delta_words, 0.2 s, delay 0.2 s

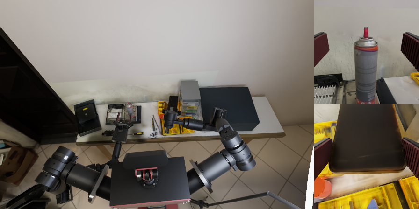R 95 1250 746, 14 66 74, 98 -1 -17, 80. L -266 1119 635, 12 -7 99, 99 0 -12, 85. Camera 1353, -2 84 54, 100 3 0

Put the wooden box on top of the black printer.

R left 3 up 97 near 13 tipnear 4 close 41 L right 0 open 1
